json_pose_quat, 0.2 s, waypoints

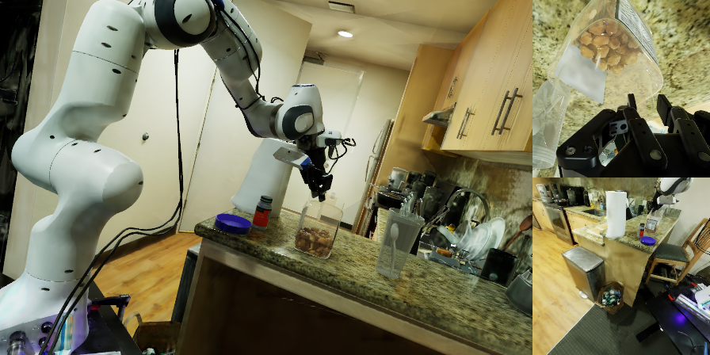R 688 -29 159, 49 -10 -87, 20 98 0, 32. Camera -205 -668 351, 70 69 -16, 71 -66 26
{"arm": {"position": [0.688, -0.029, 0.159], "rotation": [0.257, 0.096, 0.961, -0.026], "gripper": 0.032}}

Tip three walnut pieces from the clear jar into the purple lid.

{"arm": {"position": [0.685, -0.028, 0.162], "rotation": [0.258, 0.091, 0.962, -0.024]}}
